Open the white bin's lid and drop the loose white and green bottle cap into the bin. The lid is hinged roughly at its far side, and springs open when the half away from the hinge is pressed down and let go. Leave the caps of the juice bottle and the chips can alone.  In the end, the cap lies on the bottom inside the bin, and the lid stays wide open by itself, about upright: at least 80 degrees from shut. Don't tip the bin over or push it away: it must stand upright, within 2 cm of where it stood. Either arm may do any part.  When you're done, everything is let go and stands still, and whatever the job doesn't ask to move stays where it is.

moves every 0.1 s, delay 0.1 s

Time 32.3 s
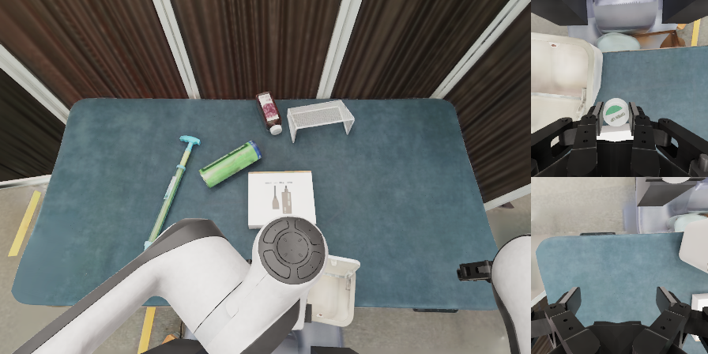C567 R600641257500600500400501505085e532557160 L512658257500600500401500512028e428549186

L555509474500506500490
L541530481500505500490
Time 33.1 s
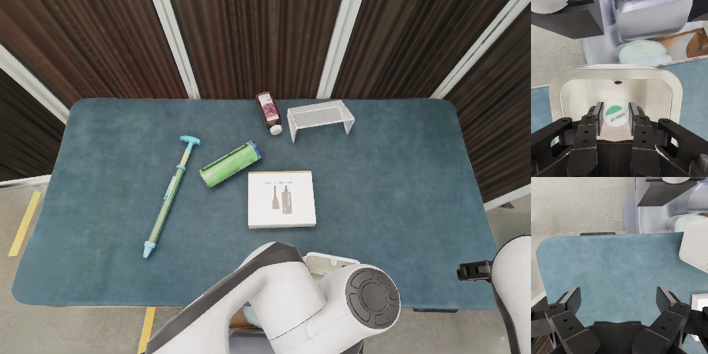C567 R600641257500600500400500505085e532557160 L532680248500600500402500521028e446550203

hold
hold
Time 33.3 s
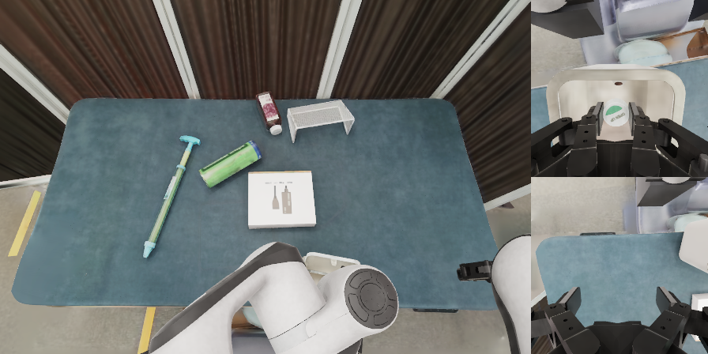C567 R600641257500600500400500505085e532557160 L532680248500600500402500521028e446550203

hold
hold
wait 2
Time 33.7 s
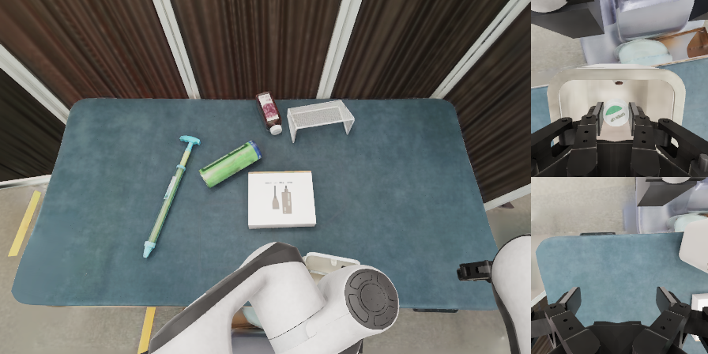C567 R600641257500600500400500505085e532557160 L532680248500600500402500520028e446550203

hold
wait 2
L499500500500500500520
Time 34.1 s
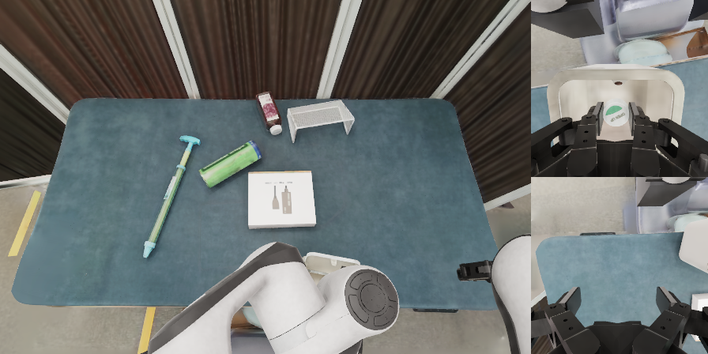C567 R600641257500600500400500505085e532557160 L532680248500600500402500520028e446550203

L499501500500500500520
L500501500500500500520
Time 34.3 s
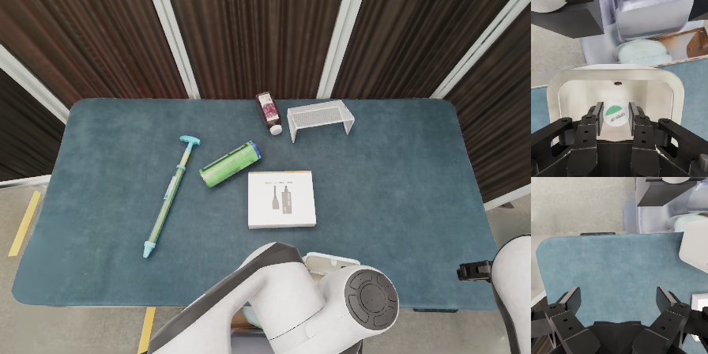C567 R600641257500600500400500505085e532557160 L531680248500600500402500520035e446550203

L501501500500500500513
hold
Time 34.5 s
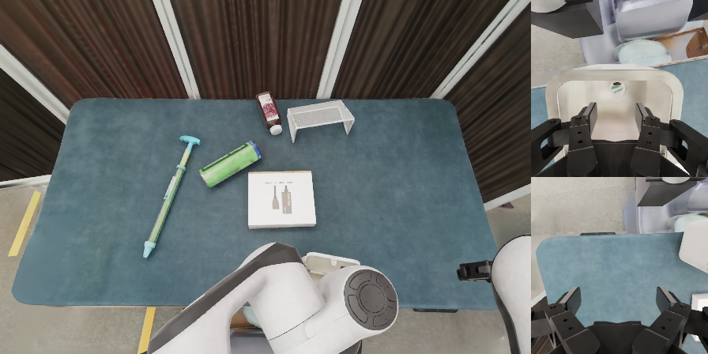C567 R600641257500600500400500505085e532557160 L531680248500600500402500520048e446550203

L501502501
L501496500
